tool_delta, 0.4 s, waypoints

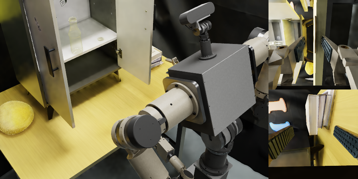R 186 1128 1535, -65 17 74, 11 99 -13, 76. L 73 1241 1130, -52 0 85, 1 100 0, 35. Base. Camera 1248, 0 65 76, 100 0 0

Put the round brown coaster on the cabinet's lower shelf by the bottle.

R500500500 L500499507500500500501 B500500500
